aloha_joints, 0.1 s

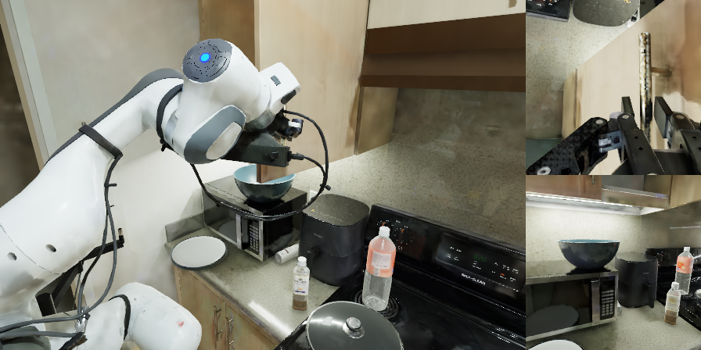R joints 6 -64 -21 -123 10 118 -30, 322 -119 713, 85 25 -47, -29 96 -1, 26. Camera -232 -530 858, 71 61 -33, 65 -76 0
[0.100, -1.111, -0.368, -2.153, 0.167, 2.059, -0.526, 0.29]

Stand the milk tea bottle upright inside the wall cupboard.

[0.137, -1.114, -0.390, -2.160, 0.171, 2.050, -0.548, 0.28]
